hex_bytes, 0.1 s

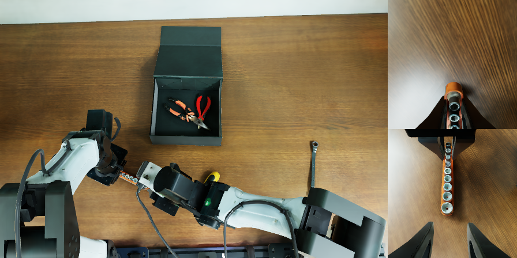R -107 825 153, -61 73 30, 43 0 90, 33. L -226 879 203, 0 100 -1, 43 0 90, 16. Camera 896, -1 94 35, 100 1 0

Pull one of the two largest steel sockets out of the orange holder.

7F97EB8A28017ED7FEABC800800800800800800FFF
